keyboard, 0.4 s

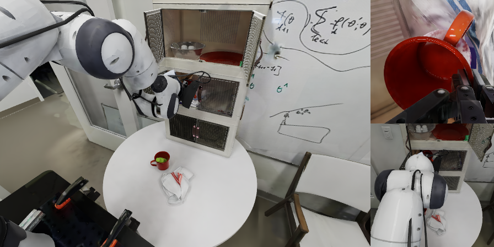R 1 438 838, 31 51 80, -40 83 -38, 7. Camera 821, 0 62 78, 100 0 0

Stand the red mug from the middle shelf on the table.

> a17 r3 s61 q4 j2 x7
